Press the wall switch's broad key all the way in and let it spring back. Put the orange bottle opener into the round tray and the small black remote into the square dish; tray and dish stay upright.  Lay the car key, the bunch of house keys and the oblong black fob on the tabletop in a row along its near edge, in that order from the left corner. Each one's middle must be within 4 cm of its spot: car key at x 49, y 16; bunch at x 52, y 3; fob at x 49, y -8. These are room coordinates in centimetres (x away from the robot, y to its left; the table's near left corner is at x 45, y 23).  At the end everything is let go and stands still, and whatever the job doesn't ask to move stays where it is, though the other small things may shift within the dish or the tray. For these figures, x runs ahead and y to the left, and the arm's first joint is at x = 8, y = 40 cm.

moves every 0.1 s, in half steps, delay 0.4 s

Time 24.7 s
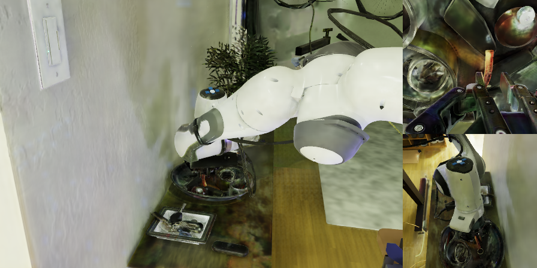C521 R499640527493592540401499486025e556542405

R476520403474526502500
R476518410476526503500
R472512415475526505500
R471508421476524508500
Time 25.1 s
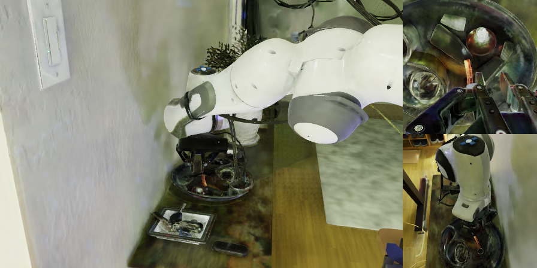C521 R494632516495596527400495498025e553532401

R471504431477522509500
R478502447483518508500
R481502456484516506500
R484502463487514506500
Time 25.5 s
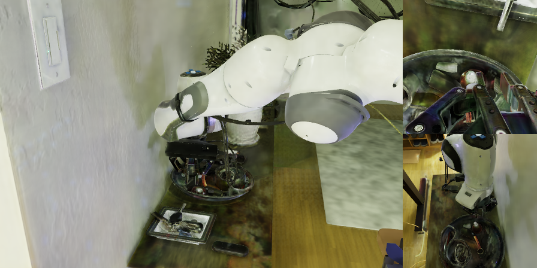C521 R491635502498599516401496510025e550530396

R483502467488512507500
R484502473489512505500
R485500476491510506500
R485500478491510506500
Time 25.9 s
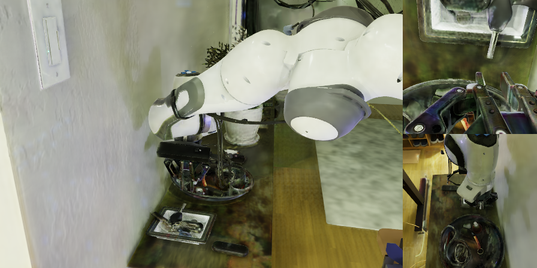C521 R488636493497600509402496518025e549528394

R487500480491510506500
R487500480491510506500
R488500485492508504500
R489498491495508504500
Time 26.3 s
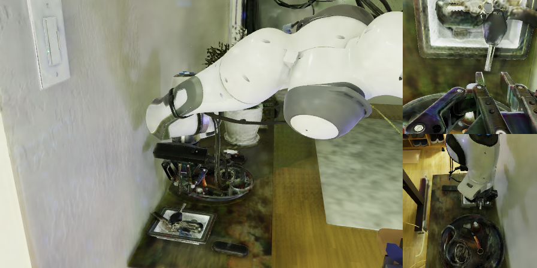C521 R486637489497600505402496521025e549527393

R491498496495506504500
R492498497497506505500
R493498500497504505500
R493498500497504505500
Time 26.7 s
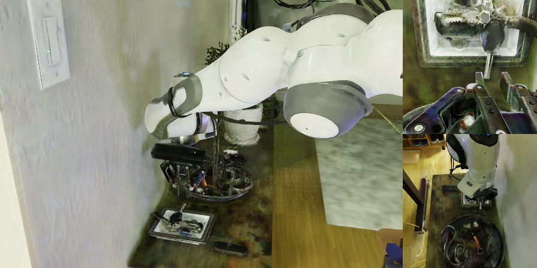C521 R486637487496600503403496524025e548527393

R493498500
R494498501
hold
hold
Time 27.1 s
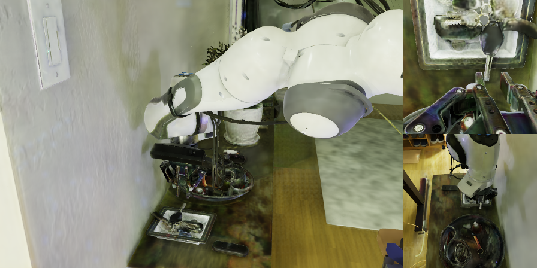C521 R485637486496600502403495525025e548527392

hold
hold
hold
hold
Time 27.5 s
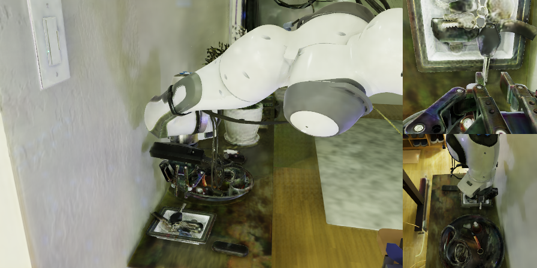C521 R485637486494600501404494526025e549526393

hold
hold
hold
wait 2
R501502503
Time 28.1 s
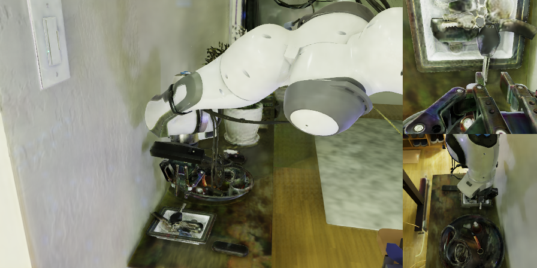C521 R485637486494600501404494526025e549526393

R500520500
R501536498501496498500
R499544497
R499548502502494497500
R498544506504494498500
R497538508504496501500
R496534509
R495524511
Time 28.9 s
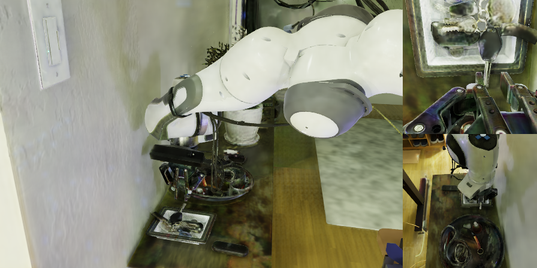C521 R485639485494600499404495526025e549528394

R494522513506496502500
R494524513506498502500
R494528513506498502500
R495526511506498502500
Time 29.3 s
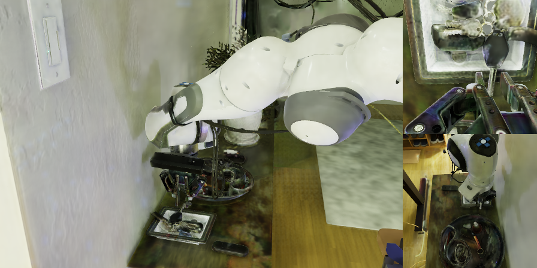C521 R485644484495600498403496525025e549531394

R494522513506498502500
R494516513506498502500
R494512513506498502500
R495510511506498502500
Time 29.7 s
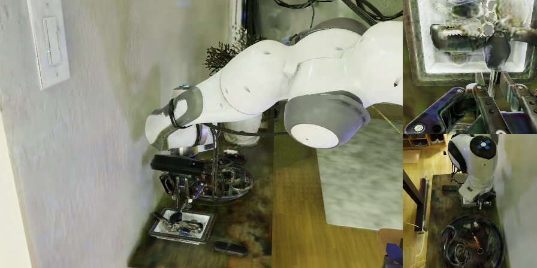C521 R485646484495600498403496524025e549532395

R495510511506500502500
R497510508
R497508505
R499504502
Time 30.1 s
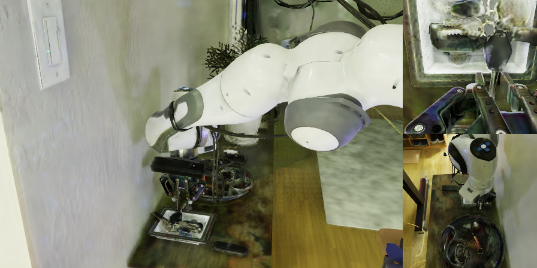C521 R485647484495600499403496524025e549533396

hold
hold
hold
hold
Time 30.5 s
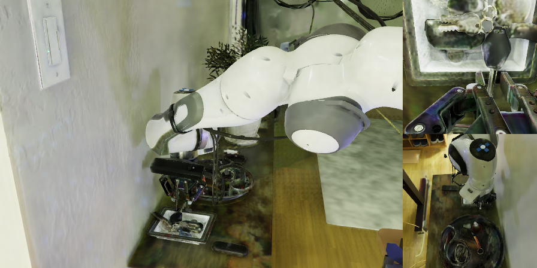C521 R484648485495600501403495524025e550534396

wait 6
R501504498500500500475
R501504498500500500475
R501504498500500500477
R501502498500498500487
R504502498499498497492
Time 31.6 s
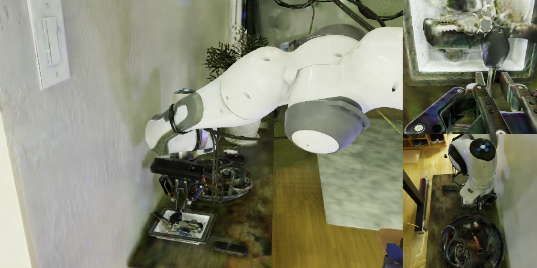C521 R484648486494600501403494524024e550534396

R504502498499498497492
R504502498499498497492
R504502498
R504502498
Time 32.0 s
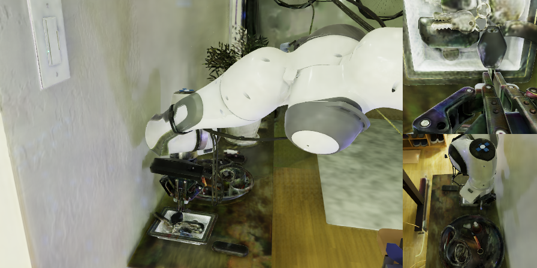C521 R484648486494600501403494524008e549534395

R504502498
R504502498
R508488498
R514472497
R517444499
R522418503498502499492
R540414483497506501492
R556416458494508501492
R562430443494508501492
R569444428494510501492
